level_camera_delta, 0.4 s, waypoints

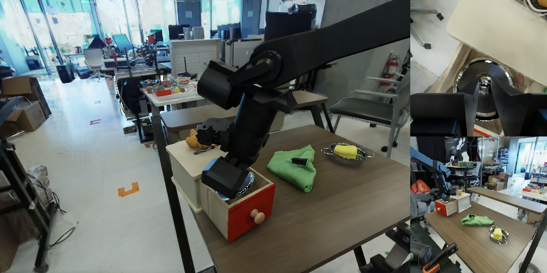R 43 268 327, -21 96 20, 50 -7 86, 13. Camera 365, -2 46 89, 100 4 0

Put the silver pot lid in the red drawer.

R496524506500499500487
